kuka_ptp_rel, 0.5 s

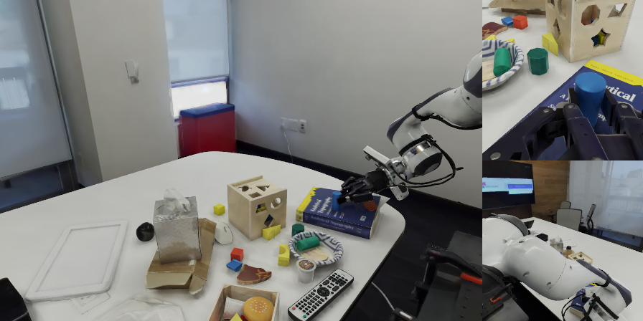R joints -71 82 21 -63 42 107 42, 522 -401 86, 62 69 -37, 75 -67 -1, 28. Camera 154 534 599, 60 -71 -36, -77 -64 -2

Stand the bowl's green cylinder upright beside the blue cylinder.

PTP_REL {A1 -0.15, A2 -0.65, A3 -0.04, A4 -1.13, A5 0.00, A6 0.77, A7 -0.22}
GRIP(57.9)
